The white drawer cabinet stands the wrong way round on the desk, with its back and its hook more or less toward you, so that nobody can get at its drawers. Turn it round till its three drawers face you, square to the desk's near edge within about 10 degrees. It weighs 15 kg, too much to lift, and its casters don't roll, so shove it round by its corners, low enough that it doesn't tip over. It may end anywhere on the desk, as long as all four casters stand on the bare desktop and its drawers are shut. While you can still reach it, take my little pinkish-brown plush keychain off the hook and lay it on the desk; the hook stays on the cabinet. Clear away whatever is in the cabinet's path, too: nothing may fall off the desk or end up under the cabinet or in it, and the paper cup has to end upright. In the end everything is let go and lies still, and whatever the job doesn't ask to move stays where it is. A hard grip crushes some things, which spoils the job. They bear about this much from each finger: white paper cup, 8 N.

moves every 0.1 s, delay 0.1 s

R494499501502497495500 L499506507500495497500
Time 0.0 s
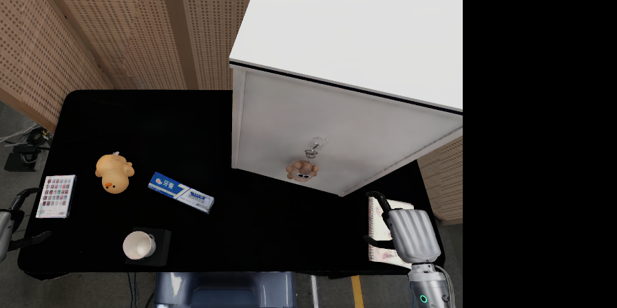C569 R587656271452580536505462592096e616582198 L389651269529582550485453587095e373586192

R488499503503494491500 L498511514500490494500
R481498504504492489500 L500517518499486491500
R479498505505491486500 L500520520499484490500
R478497504506490486500 L501522520498484489500
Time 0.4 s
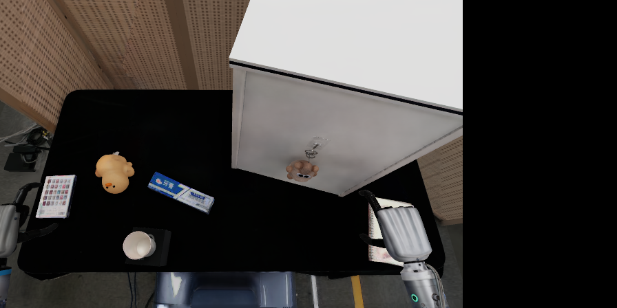C569 R583655272462585536491457590096e616583199 L388656274527580554468455583095e373592193

R478497504506490487500 L502522519497484488500
R479498504506490486500 L502523518497484488500
R479498504506491486500 L503523518497484489500
R478498503506491486500 L503522517496484489500
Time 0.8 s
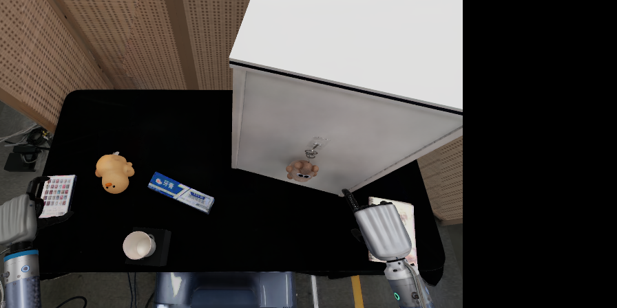C569 R575654274476588541469453583096e616586201 L388666281526578557444465575095e376605198

R478497503506491486500 L504521517496484489500
R478497503506490486500 L504521515495484489500
R479498503506491487500 L504520514495484489500
R479498503507491486500 L503519513495484489500
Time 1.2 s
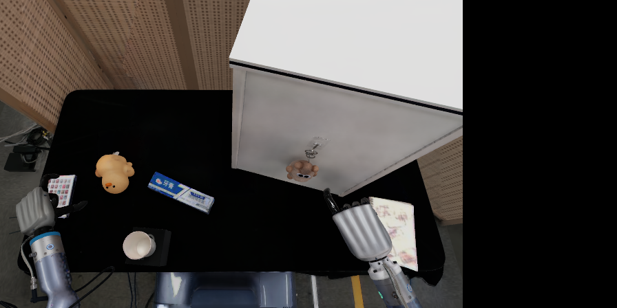C569 R567653275490588547449455573096e615588204 L389675287524578557424479561095e381616205

R478498503507491486500 L504519513494484490500
R479498503507491486500 L505518511493484490500
R479497504508491487500 L506517510494484489500
R480497504508491487500 L506517508493485489500
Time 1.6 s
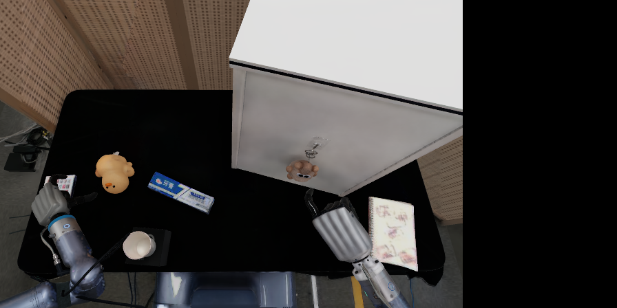C569 R559652276502583556431460561096e615590206 L390682292523580555410496543095e388623213

R480498504508491486500 L507516507492485490500
R481498504508492486500 L509514506492485490500
R481498504508492486500 L510514505492485489500
R482498505509492486500 L511513503492486489500
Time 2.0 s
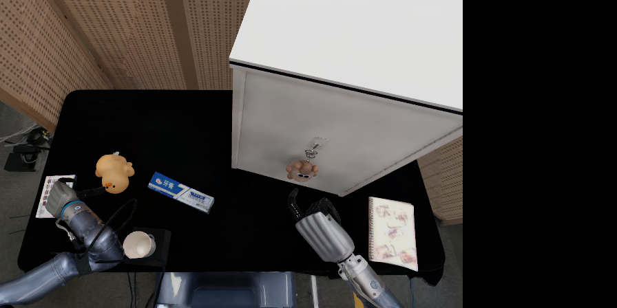C569 R552651278511573567417469547096e614591210 L393689294523583551404513523095e397627222

R483498506509492486500 L512513502492486489500
R486498507509492486500 L513512500493487490500
R487498507508493487500 L513509499494489492500
R492499505505496492500 L509505499496494495500
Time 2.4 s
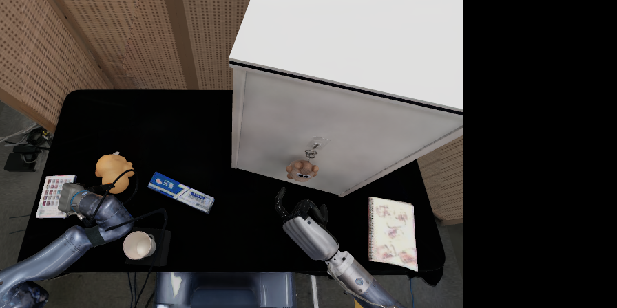C569 R545650280518559579407483533096e613592213 L398694295526584547404529500095e404627230

R495500506504497493500 L504502500
R497499508506497491500
R498499508506497491500
R499500506503498494500
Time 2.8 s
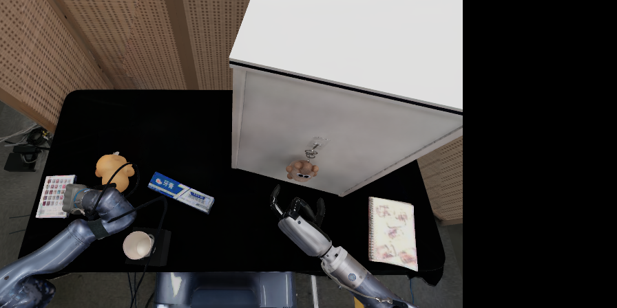C569 R544649283520551583405490529096e612592215 L399695295527584546405531498095e406627232

R499500506503498495500
R500499507504499494500
R500499507505498493500
R499500505503499495500
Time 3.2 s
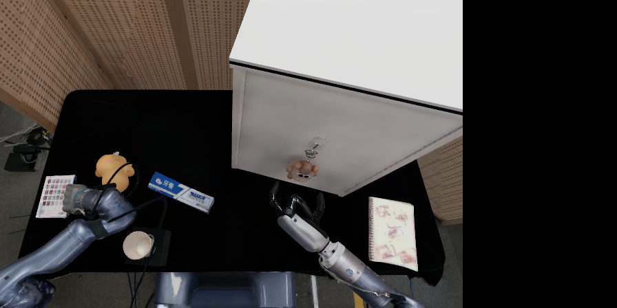C569 R544649285522545587403497526096e612591217 L399695295527584546405531498095e406627232

R500500503
hold
hold
hold
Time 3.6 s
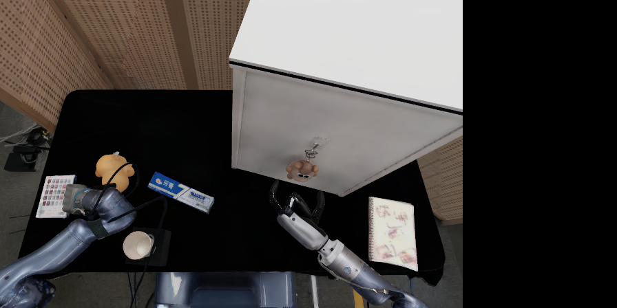C569 R544649286523542588403500525096e611591217 L399695295527584546405531498095e406627232

R501502506
R503505511
R504508516
R504508517
R503505512
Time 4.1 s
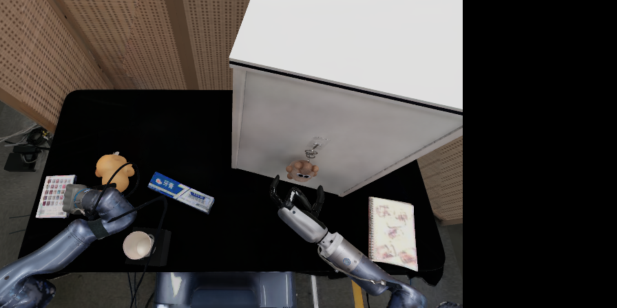C569 R545651291523543587403500525096e610592219 L399695295527584546405531498095e406627232

R502504510
R502504510
R502504510
R502503508
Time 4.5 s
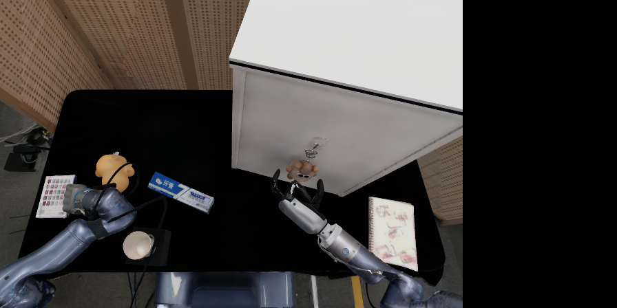C569 R546653295523543587403500525096e609594222 L399695295527584546405531498095e406627232

R502503507
R501502506
R501502506
R501503506
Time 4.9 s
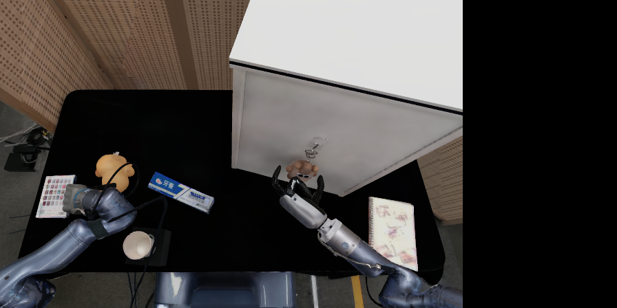C569 R547655298523543587403500526096e608594223 L399695295527584546405531498095e406627232

R501502505
R499500502500499500460
R499499500500499500460
R500499500501500500460
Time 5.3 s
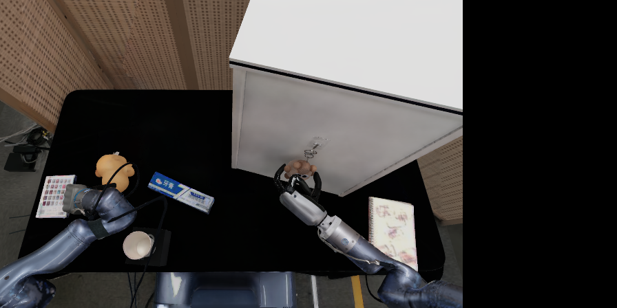C569 R547655299523543587403500525067e608595224 L399695295527584546405531498095e406627232

R501500500501500500460
R500500500500500500460
R500500499500500500460
hold
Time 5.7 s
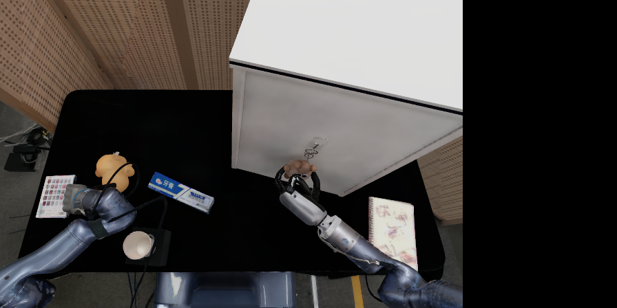C569 R547655299522542588403500525060e608595224 L399695295527584546405531498095e406627232

hold
hold
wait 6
R499492497
R498484494
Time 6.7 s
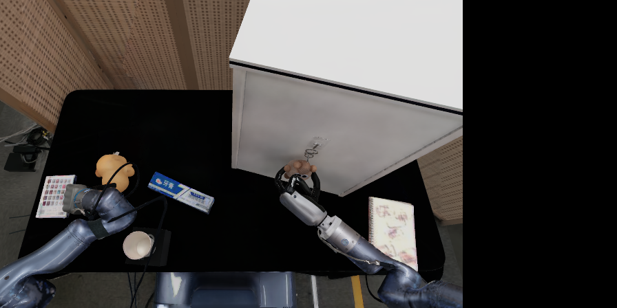C569 R547655299522542588403500525060e608594224 L399695295527584546405531498095e406627232

R498477492
R498474492
R498473493
R499471495
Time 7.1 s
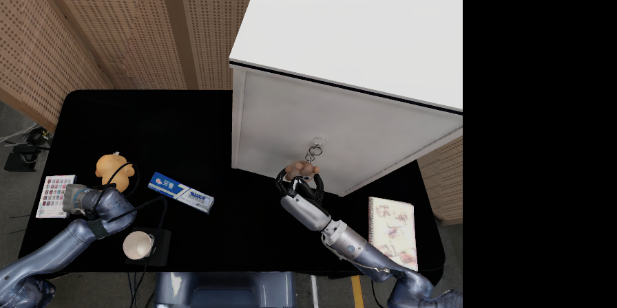C569 R546646295522542588403500525060e610587222 L399695295527584546405531498095e406627232

R499471496
R500471497
R497474493
R494478488
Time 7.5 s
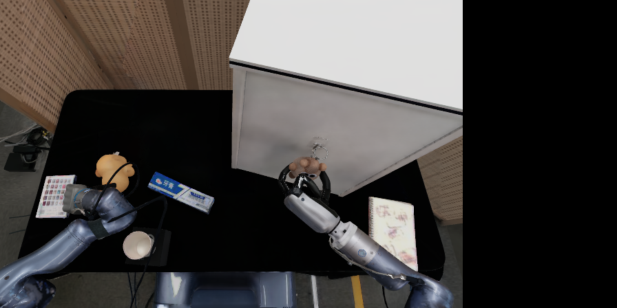C569 R545633293523542588403500525060e610576219 L399695295527584546405531498095e406627232

R489490478498500500490
R486500471
R490504480497500501490
R497516485492498503490
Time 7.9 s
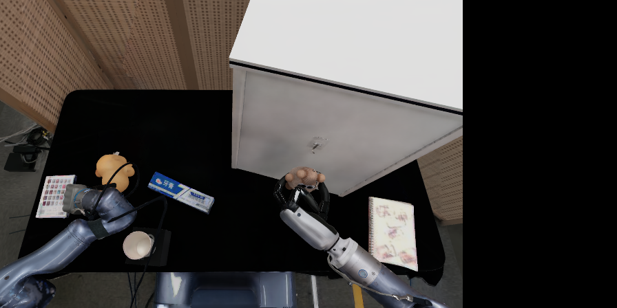C569 R541631285523542588403501525060e611573216 L399695295527584546405531498095e406627232

R500526484488497502490
R502523486491498500490
R502523488491498501490
R504529487488497502490
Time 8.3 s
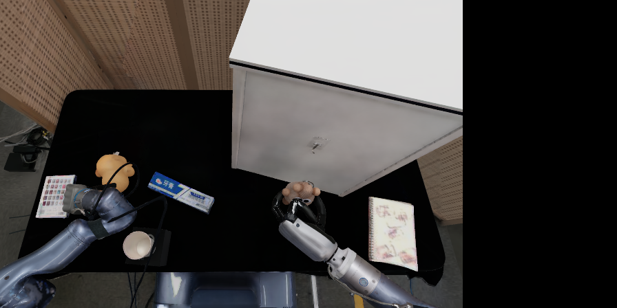C569 R542639279519555581402501522060e611573215 L399695295527584546405531498095e406627232

R503528488488496501490
R503528488489496501490
R503530487488496501490
R503528487489497501490
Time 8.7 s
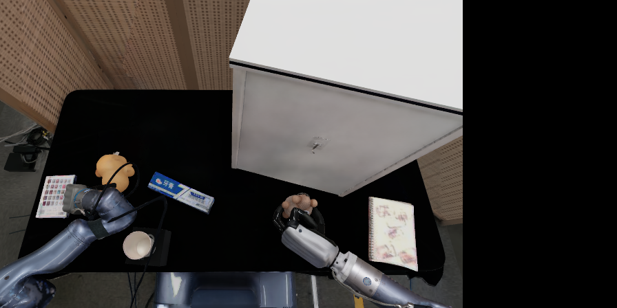C569 R543651274514569571402502517060e611574217 L399695295527584546405531498095e406627232

R502528487488496501490
R503531486487496502490
R503527489489496501490
R502527488489496501490
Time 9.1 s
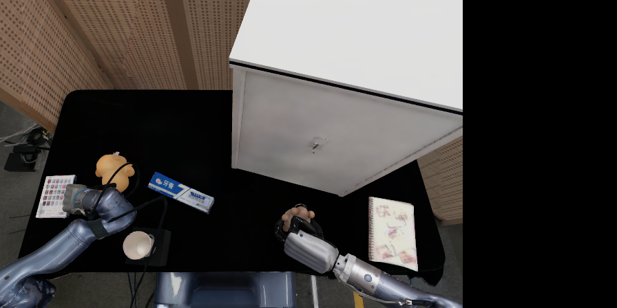C569 R545665267509583556401503512060e609576221 L399695295527584546405531498095e406627232

R502530487488496502490
R502528488489496502490
R502528488489496501490
R502530487487496502490
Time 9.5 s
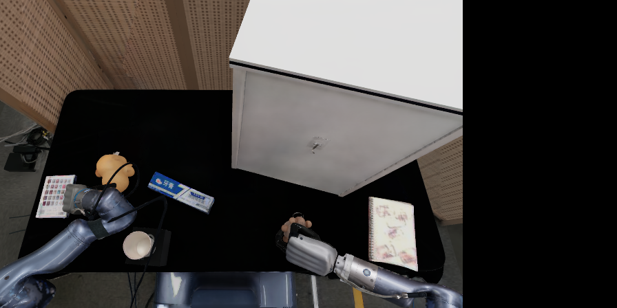C569 R547675263505590543400502508060e607580225 L399695295527584546405531498095e406627232

R503528488489496502490
R502527489490496501490
R502530487488496502490
R502526489490497502490
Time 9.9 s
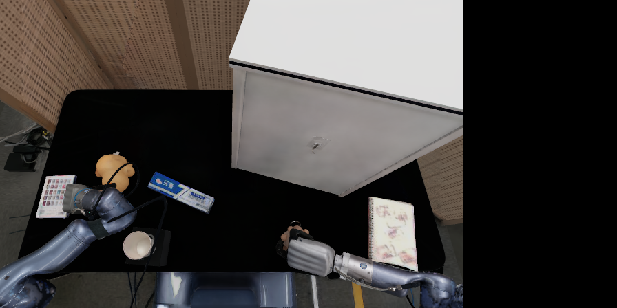C569 R549689257501597524400500503060e604589230 L399695295527584546405531498095e406627232

R501525492494498501490
R499527492495498501490
R499528492497499500490
R499526494
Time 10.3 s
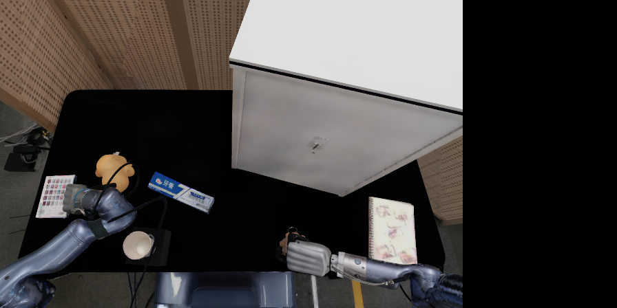C569 R549698254500599517400500500060e602597232 L399695295527584546405531498095e406627232

R499516496
R499513497
R499513497
R499514496
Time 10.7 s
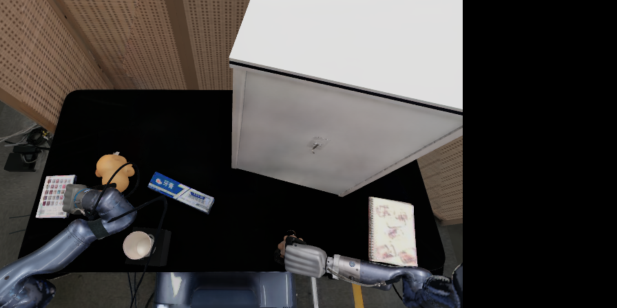C569 R549705253500599517400500500060e601604231 L399695295527584546405531498095e406627232

R499510497
R499508498
R499508498
R499508498
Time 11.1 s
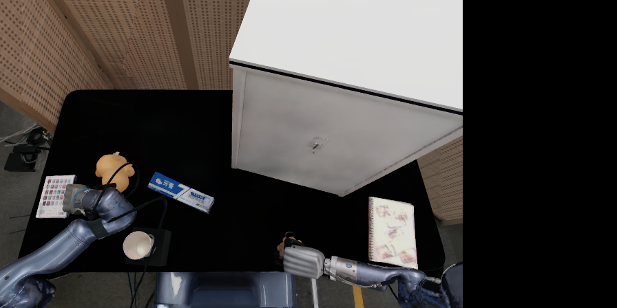C569 R549709252500599517400500500060e600608230 L399695295527584546405531498095e406627232

R499507497
R499507498
R499505498
R499502499500500500532
